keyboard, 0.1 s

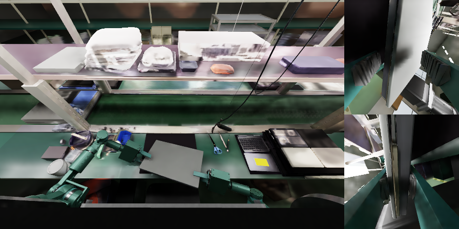R 133 718 145, -94 15 30, 6 95 -30, 23. L -170 752 249, 86 46 -22, 51 -83 24, 67. Base. Camera 821, 0 77 64, 100 0 0

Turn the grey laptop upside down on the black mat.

R> x23 L> d2 f2 s1 x14
